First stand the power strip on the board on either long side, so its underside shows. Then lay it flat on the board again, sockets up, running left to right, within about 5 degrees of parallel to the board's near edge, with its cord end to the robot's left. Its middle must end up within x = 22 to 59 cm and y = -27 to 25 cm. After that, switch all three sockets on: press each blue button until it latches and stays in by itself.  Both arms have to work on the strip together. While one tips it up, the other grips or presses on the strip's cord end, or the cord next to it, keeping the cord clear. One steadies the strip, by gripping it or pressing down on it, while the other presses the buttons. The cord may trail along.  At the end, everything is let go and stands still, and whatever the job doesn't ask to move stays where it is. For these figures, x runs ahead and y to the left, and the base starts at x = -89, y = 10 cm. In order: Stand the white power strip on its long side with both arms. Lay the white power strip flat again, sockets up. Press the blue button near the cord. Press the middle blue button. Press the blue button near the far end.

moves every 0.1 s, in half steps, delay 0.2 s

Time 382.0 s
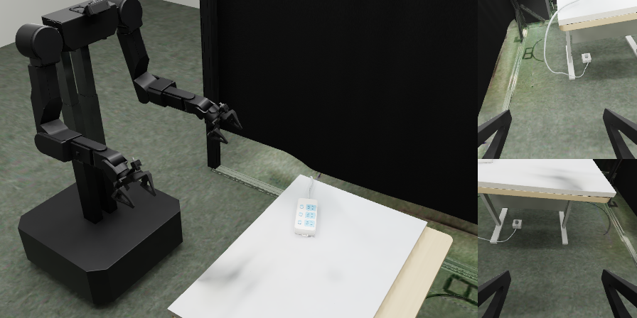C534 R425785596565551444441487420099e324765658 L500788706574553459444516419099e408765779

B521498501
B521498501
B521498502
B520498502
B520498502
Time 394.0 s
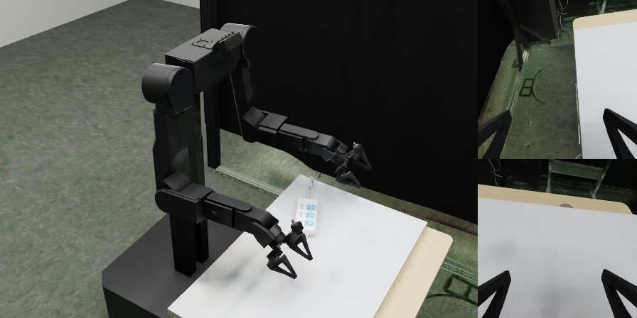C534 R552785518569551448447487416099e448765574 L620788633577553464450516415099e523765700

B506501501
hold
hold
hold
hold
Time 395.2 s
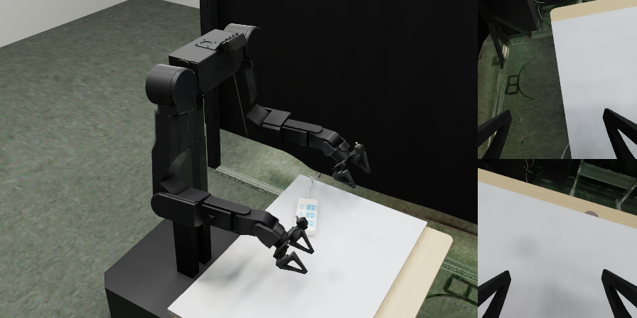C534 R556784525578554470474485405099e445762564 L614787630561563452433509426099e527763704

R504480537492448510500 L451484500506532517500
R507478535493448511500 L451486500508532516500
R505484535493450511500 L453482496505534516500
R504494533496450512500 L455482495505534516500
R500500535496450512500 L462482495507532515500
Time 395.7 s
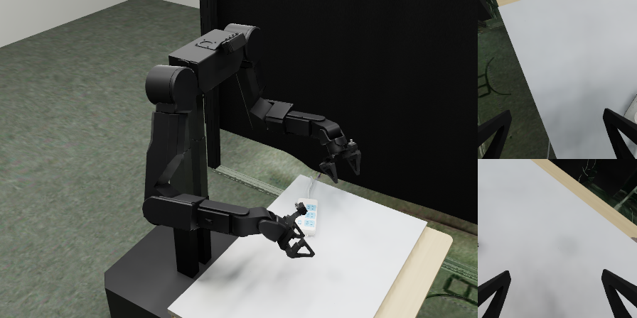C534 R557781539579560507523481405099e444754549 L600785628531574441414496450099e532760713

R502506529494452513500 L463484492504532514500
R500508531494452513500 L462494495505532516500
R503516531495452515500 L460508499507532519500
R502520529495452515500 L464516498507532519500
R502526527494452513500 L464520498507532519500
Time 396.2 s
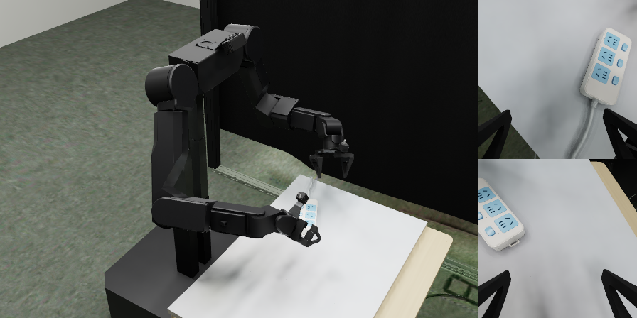C534 R558780553563567540566482427099e454745536 L586782626499578437404481478099e539755716

R504528533495452515500 L462522500509530518500e560462510
R507526542497452514500 L461524501509530518500e565458510
R511522549497450511500 L460526508510534517500
R505518539497460511500e584436477 L472522503509526515500
R504516526495468510500e574434479 L479520501507518512500e549468491
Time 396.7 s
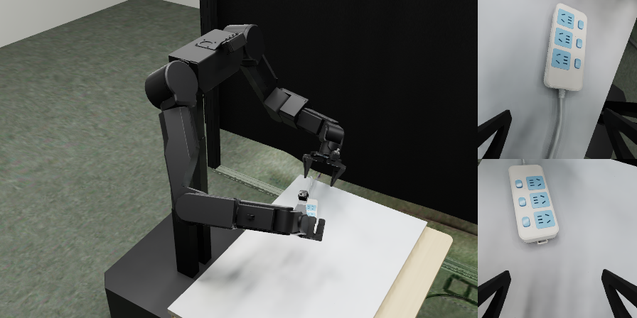C534 R558786562533573559593487465099e472736530 L574786624467577445407465506099e550749717

R495512503494482509500 L492508498504510507500e537472499
R496510493496496505500 L507506515507504500500
L512500509
R497504499 L509500506
R496504498 L509500506
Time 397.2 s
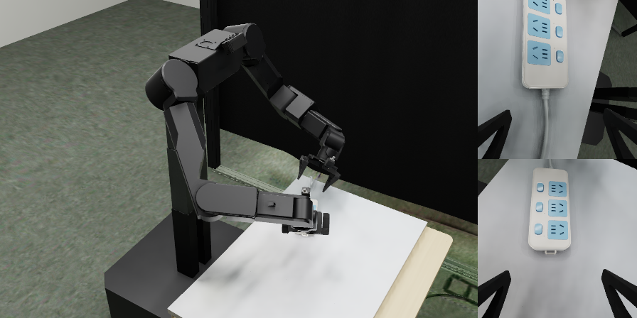C534 R559787567518576563598491484099e484726527 L568789624455576452411457516099e557746715

R496504498 L509500506
L508498505
L507498503
L504496500
L503496501
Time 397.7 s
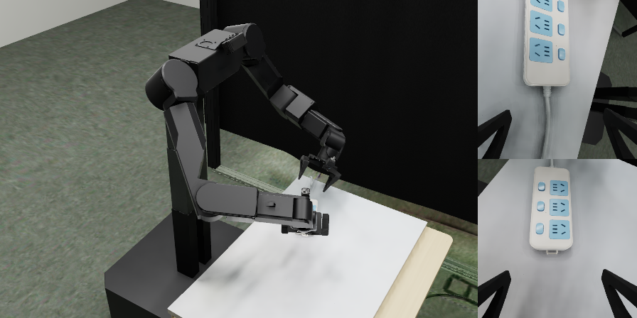C534 R559788567517576563598491484099e485726527 L569789624455576453411457515099e557745715

L502496499
L502496499
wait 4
R501506502498502501460 L498506497499500498460
R503514505498502501460 L496514493499500498460
R505526509501502502460 L491528489502500499460e506496491
R504538519503500501460e520496509 L486538485501500502467e506498487
R502542522501498502460e522498510 L479540489504504502482
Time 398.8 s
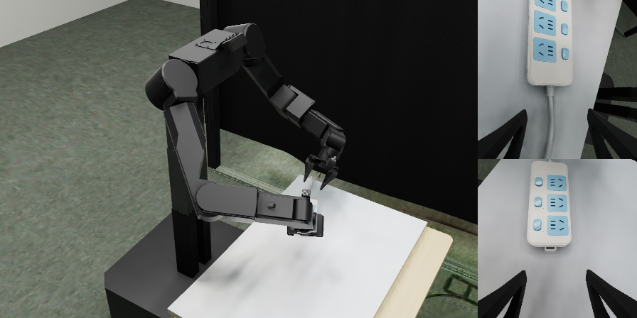C534 R559789566518577562598491482056e485726527 L570790624457576451410458514057e557745715

R499534517499498503467 L484536489504500502494
R507520515500500500487 L482526485
R504514519 L478520487
R506512517 L480520491
R503510517 L480518491
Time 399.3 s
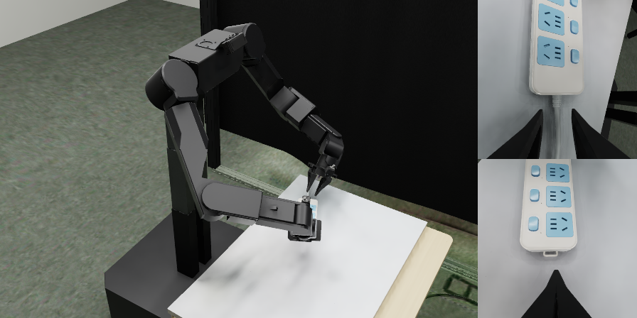C534 R560797569518576562598491482000e488727529 L569797621458576451410459514030e558746712

R501512518 L479518492
R501514518 L479520492
R501516521 L477520493
R501512521 L477518493
R499508514 L481514495
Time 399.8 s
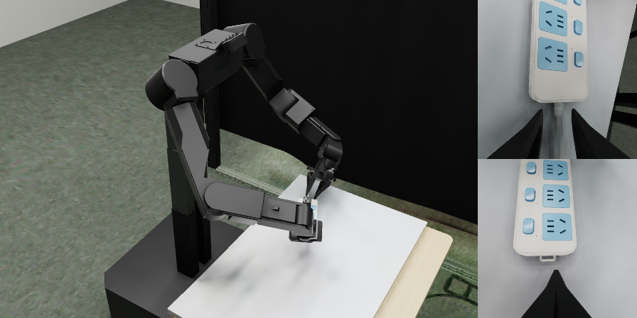C534 R561800571519576562598491482000e489728530 L568799619458577451410459513030e557747711

R499504510 L483510499
R498502508 L484510500
R499502510 L484508500
R499502510 L486510499
R500500507 L486508499
R500500504 L486506499
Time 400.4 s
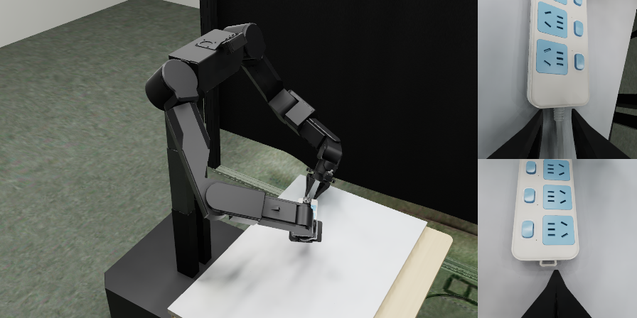C534 R561801572518576562598492482000e490729531 L567800619458576451410459514030e557748710

L489504502
L492504502
L494502501
hold
hold
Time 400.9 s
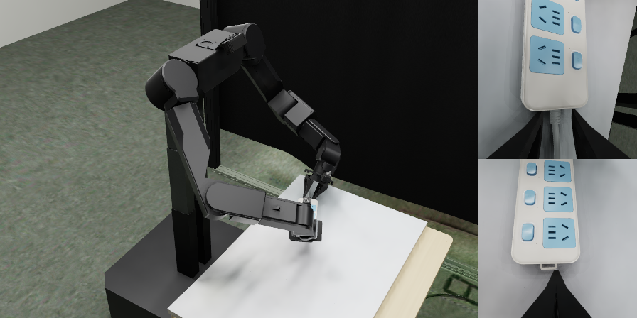C534 R561801573518576562598491482000e490729532 L566801619457576452410458514030e556748709

hold
R498500508 L502500499500500500490
R497502514500498500500 L504500500498500501490
R499498514 L504500500500500500482
R504492507 L504498500500500500485
R503488510 L503492489499500498489
R504482514 L503488482500500500490
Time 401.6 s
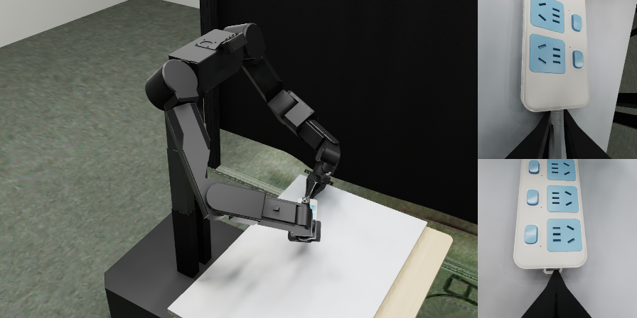C534 R560803574517576562598492483000e490730532 L566802619456576452411458514012e556749709

R504472521 L501480474499500498495
R505464523 L498474473499500498495
R506460525506498491500 L499468475495502491495
R506456525507496484500 L501466478491502482490
R507454526505496478500 L499462479489502469490
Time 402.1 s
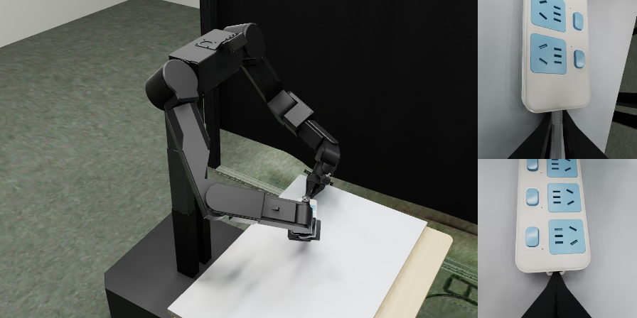C534 R560803574516580558598493482000e489731532 L565802618457578454410458513011e556749709

R505454532505494474500 L497462483486500464490
R503456533506492471500 L496460486485500463490
R503456533504492472500 L495458484483502461490
R501458532503492475500 L497458483485502463490
R501458532504492472500 L495458484485502463490
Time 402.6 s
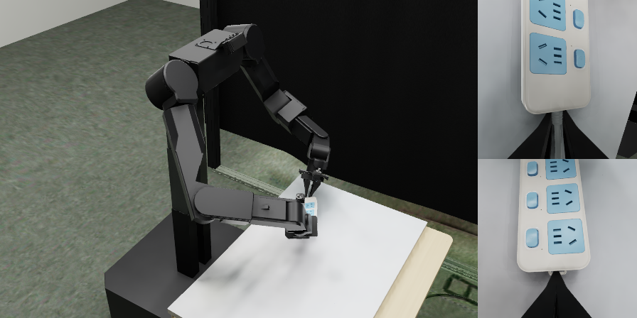C534 R560799573528578556596478483000e481732529 L565800617480585452402486515011e551750713

R501460532504494472500 L494460483486502462490
R496462533503494475500 L490460483485504463490
R498462532503492475500 L490462480485504463490
R497462530502492473500 L489462481485504463490
R496466528503494475500 L486466480486504464490
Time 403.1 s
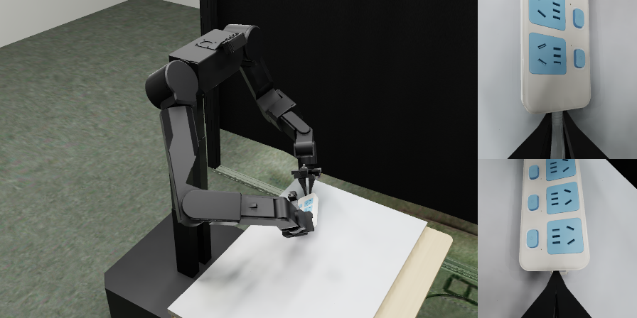C534 R560796574542573554590459485000e473733528 L566798618511584448403521515011e544752718

R493468530503494475500 L484468482486506464490
R494470529503494475500 L482470483486506464490
R494470529503492475500 L482470483487506466490
R496470528502494476500 L481472481487506466490
R495470526501494474500 L480476482487506466490
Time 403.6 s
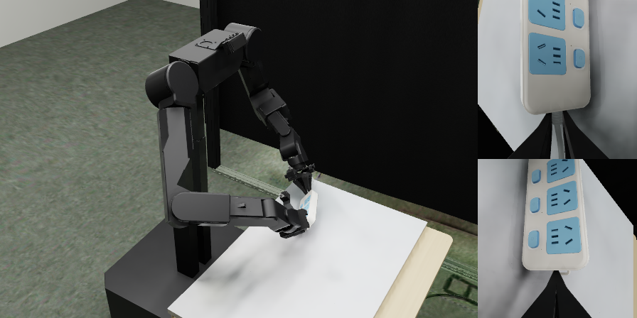C534 R560794574556565552580442487000e466735527 L567796618539572443418555513011e537754722

R495474526501494474500 L477482481488506468490
R494478525502494476500 L476486479488506468490
R495482522502494476500 L475492478488506468490
R492482521503496477500 L473494479489506469490
R493490523503496482500 L475502478491506477490
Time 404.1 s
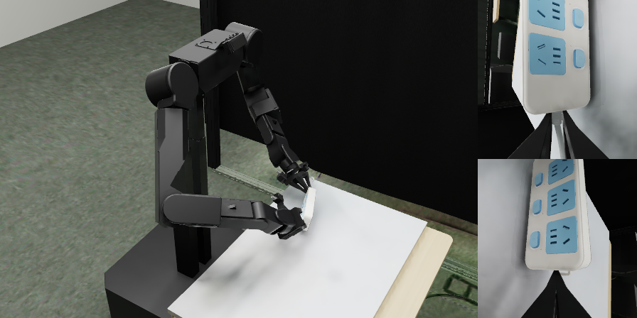C534 R559793575567553551567426490000e460737528 L568793618561550439443582510011e532755724

R495494522502496485500 L476506479492506484490
R502496520504496491500 L481508481495506491490
R502498520504496495500 L484510484496506500490
R507492519504496495500 L486504485497504502490
R510490517504496495500 L489500490
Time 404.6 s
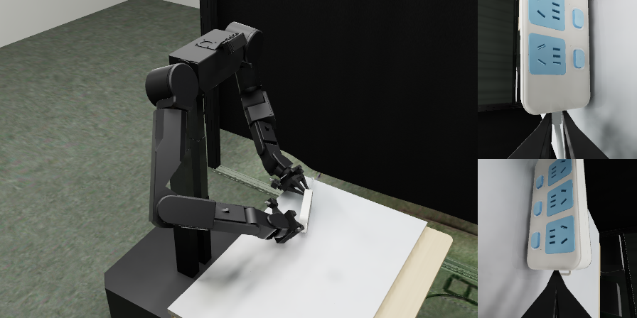C534 R558795574572547551559420491000e456739530 L567795618568536437459591508011e528756723

R512490512502496496500 L492498495
R512492509 L496500500
R510494505 L498500504
R508494509 L497500502
R508492509 L497498502
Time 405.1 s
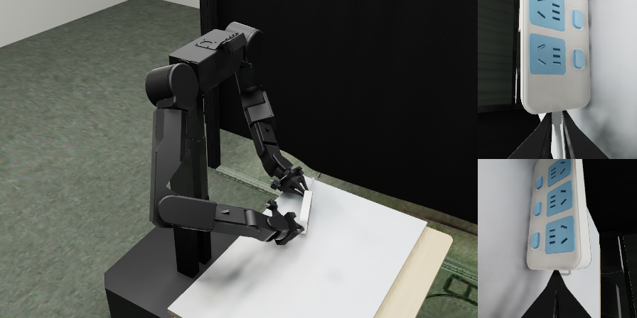C534 R558796574572545552558419491000e456739530 L567797618568535436459591507011e528756723

R505492509 L496498500
R506492510 L496498500
R506492510 L496498500
R508490509 L496498500
R505492509 L496498500
R504492507 L497498499
R503494505
R503494505
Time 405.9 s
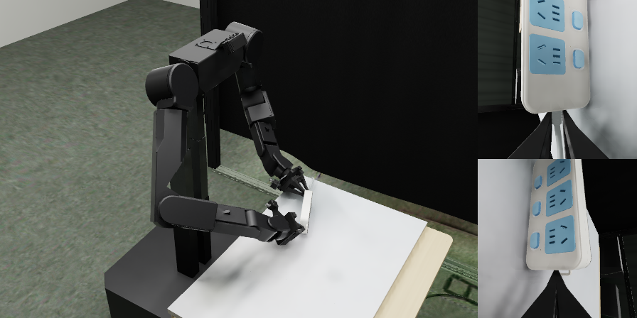C534 R558796575573545552557419490000e457739530 L567797618568535435459591507011e528756723

R503494505
R503494505
R503494505
R503494505 L496498498
R501494497 L496498498500502500514
R499494491 L497498499500502500513
R498494485 L499498498500500500511
R499496482 L503494498
R497490483 L511496498
R493488485 L516498500
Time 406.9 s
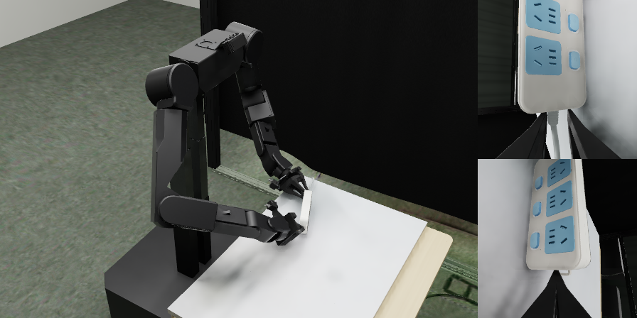C534 R558796575572545554558419491000e457739530 L566797618566536434459591508022e529756724

R493484485 L520500502
R493482488 L520498502
R495482491 L516500504
R497484490 L516498504
R496486489 L516498504
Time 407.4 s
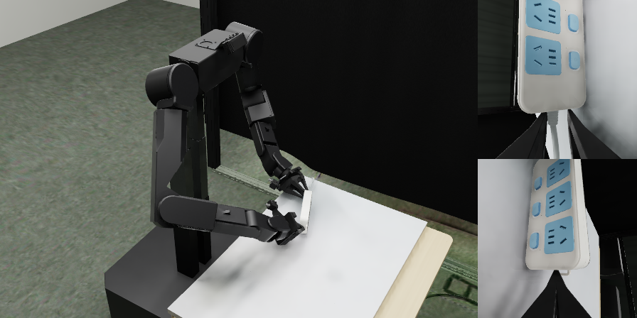C534 R558796575572545553557419491000e457739530 L566797618566536434458591507022e529756724

R496486489 L516498504
R498488489 L516498504
R498494489 L513498502
R499498491 L513498502
R498500492 L512498500
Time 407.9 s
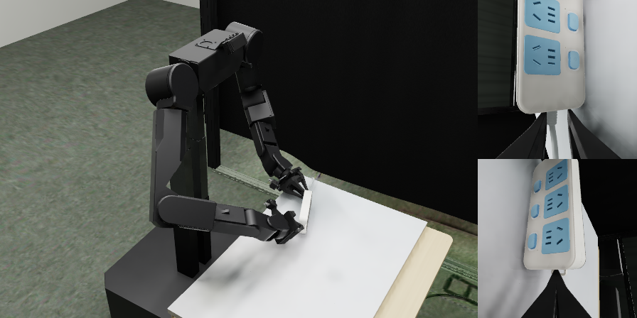C534 R557794575571545554557419491000e456739530 L566798618566536434458590507022e529756724

R499500494 L508496502
R499500494 L503494501
R500500496 L502494499
L502494499
L502494499
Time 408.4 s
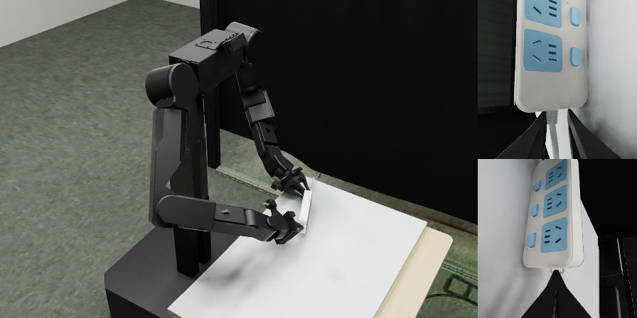C534 R557794575572545554557419491000e456738529 L567798619566536434458591507022e529756723

L500496500
L500496500
hold
R497500499500508500500 L502494499503502501490
R497500502503514501500 L504490500504504500490
R495496508504508500500 L501490497503504501486
R493498511 L497494502502502499489
R498490513 L491492493500500500490
R500484519 L487488487500500500495
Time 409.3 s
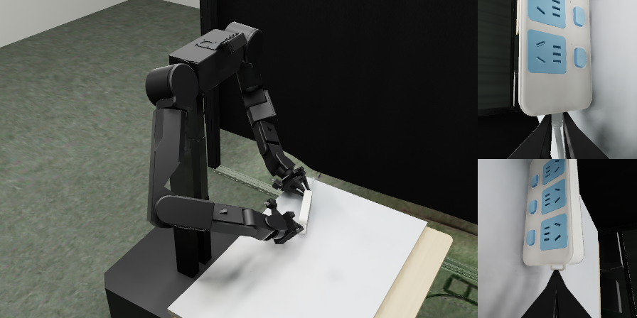C534 R557795574574545550558419487000e455739530 L568797618566537434458590509011e530756723

R497476523 L486480480499502498495
R495474522 L483474475499502498495
R495474519503500501500 L486472476498504508490
R496474521506500506500 L487472478498508515490
R498476524508502509500 L494472483500512523490
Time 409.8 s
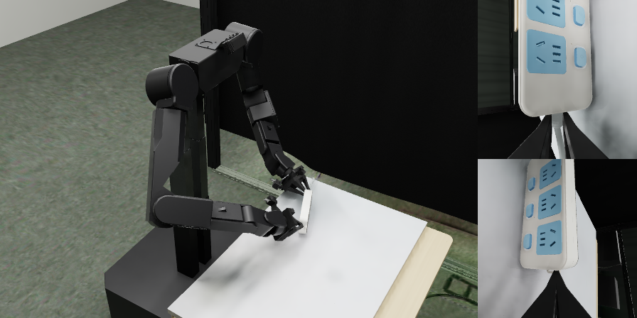C534 R557792574575546547558419487000e454739530 L568796618566540437457589511011e531755723

R503478524507504512500 L499472487501512529490
R502480527508504514500 L505470485502512527490
R504480526508504514500 L505472485503510528490
R506482525510504513500 L507472484505510527490
R507482526510504513500 L508474486505512527490
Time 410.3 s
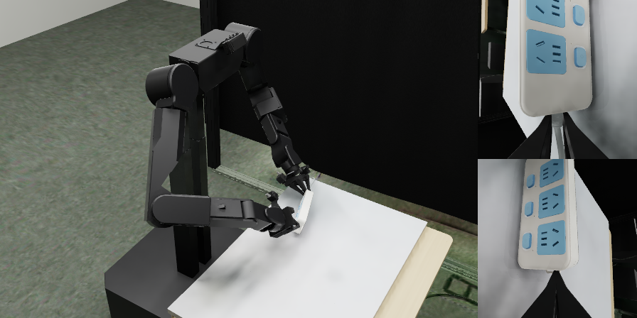C534 R554793574570556544568430480000e453737529 L567796617548560436435573521011e538752723

R509482527510504513500 L508476486505510527490
R515480528511504510500 L512480488507508526490
R514484527511506510500 L513484487507508526490
R513486529512506512500 L516490488508508528490
R514488531513504513500 L514494489510508529490
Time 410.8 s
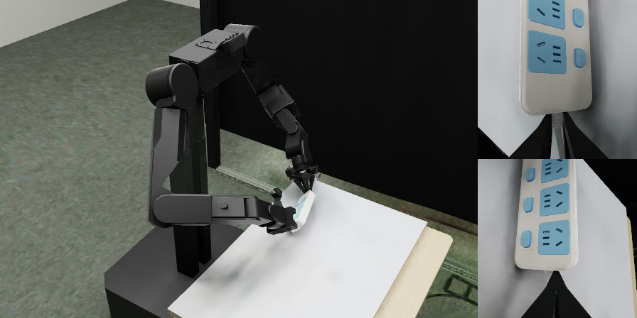C534 R552793574563565541577444470000e454737528 L567795616522577440419548533011e548749721

R515490528513506511500 L516496488511508526490
R515492528513506511500 L515498486512508528490
R509498527513506513500 L511502487511508531490
R510500524513506513500 L510506485513506529490e531494451
R510502524514506515500 L511506484514506531490e534492447
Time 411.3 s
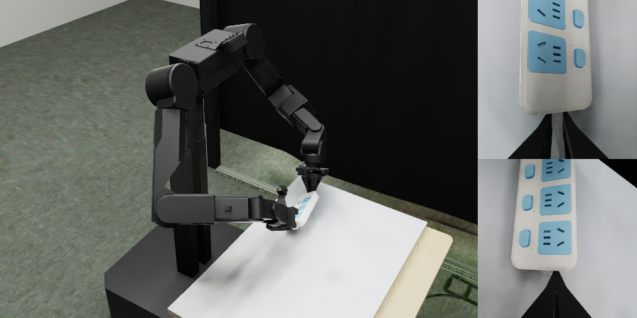C534 R551794575556571542582458461000e456739530 L569795616494586450412519544011e558745714

R511504522514508515500 L508508481514506531490
R512504523514508512500 L510508482515506528490
R508506525514506512500 L509510483518508529490
R506508525514506515500 L506512483519508531490
R507508526515506514500 L507514484518508529490
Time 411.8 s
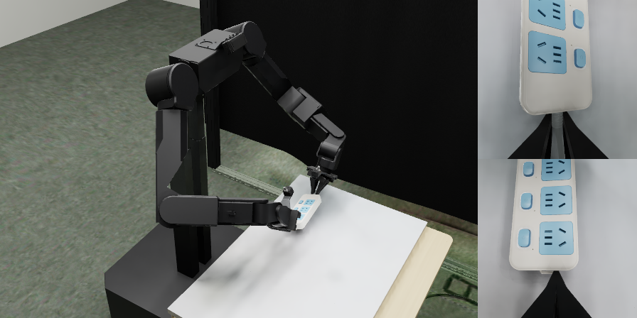C534 R551796576549576544583474451000e458741532 L571797616467587463414488550011e567742703

R508508525515508514500 L505514485518508529490
R510510524513506511500 L503516486517506525490
R512512523511504507500 L503518486515504517490
R509512523509500504500 L498520492509502511490
R510510520 L499518494
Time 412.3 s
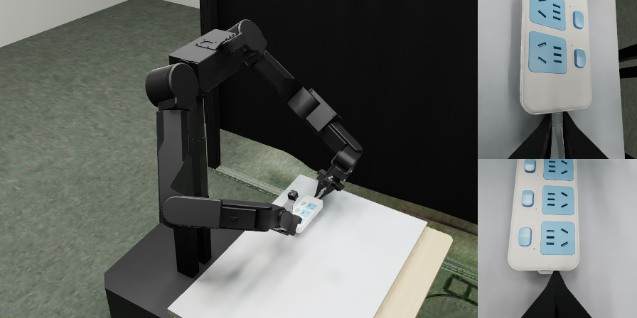C534 R550800576542578547582490443000e460742533 L572799615444580479424461552011e576736688

R507510512 L505516504
R504512502 L511514514
R501494497 L510510513503498498490e510486501
R499472494 L508506509509498495490e514482503
R510450513500500500500 L504500511508504493490
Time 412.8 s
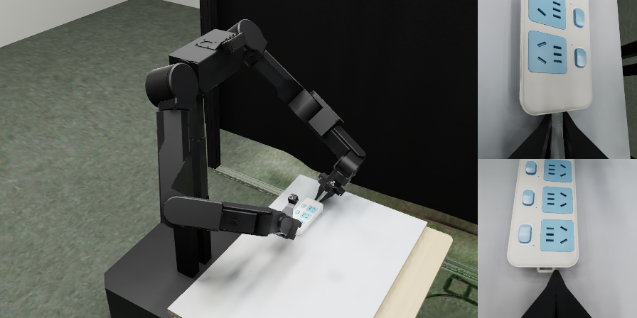C534 R549802576542576550582493443000e460743534 L573803615441578480426457552011e576735683

R518440522497500499500 L502502511
R532452549496498500500 L502504511
R538472571495498503500 L499504510
R535482574 L499504510
R532484581503494501500 L500504507
